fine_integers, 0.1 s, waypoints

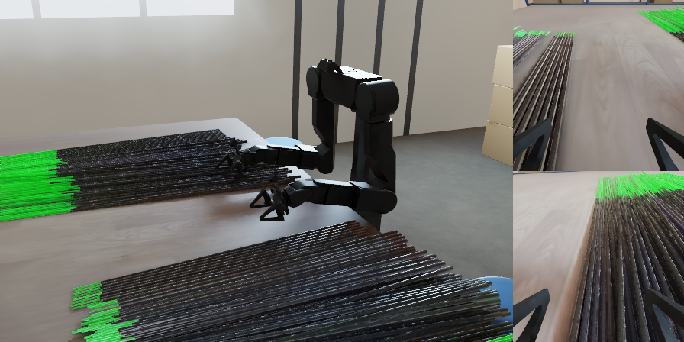R 446 -218 84, 94 3 -34, 2 -100 -3, 99. L 450 225 91, 95 -1 -32, -1 -100 1, 99. Camera 987 1688 805, -32 -88 -34, -94 34 0
44632,-21782,8352,-25413,116,-17830,9927,45045,22452,9100,25399,6,18309,9918

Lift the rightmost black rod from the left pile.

44874,-21337,8533,-25634,-107,-17442,5907,45596,22758,8893,25762,37,17782,5870
